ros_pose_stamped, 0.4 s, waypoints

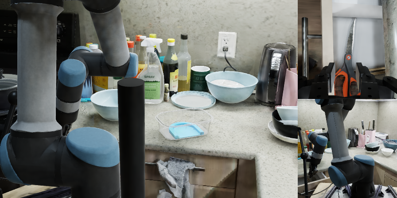R 129 383 22, 0 36 -93, 81 55 21, 27. Camera -443 -673 631, 63 69 -37, 74 -67 0
pose: {position: {x: 0.1289, y: 0.3834, z: 0.0221}, orientation: {x: -0.444, y: -0.877, z: -0.163, w: 0.083}}
gripper: {position: 0.0274}

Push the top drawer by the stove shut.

pose: {position: {x: 0.1176, y: 0.3829, z: 0.0301}, orientation: {x: -0.437, y: -0.884, z: -0.152, w: 0.074}}
